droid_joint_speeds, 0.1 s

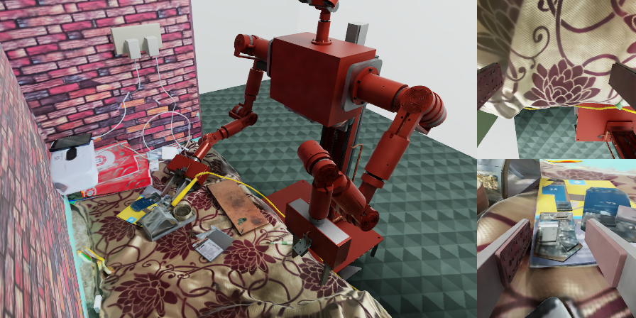R joints 106 -90 -98 -70 40 24 -41, 543 -162 18, 85 37 -38, 39 -92 -1, 47. L joints -122 -87 104 -111 -14 141 -21, 392 411 121, -1 2 -100, -1 -100 -2, 94. Camera 819 717 793, -46 -68 -56, -83 56 0

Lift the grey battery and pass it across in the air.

[-0.03, -0.11, 0.20, -0.26, -0.22, 0.27, 0.03, 0.46, 0.00, 0.00, 0.00, 0.00, 0.00, 0.00, 0.00, 0.00]
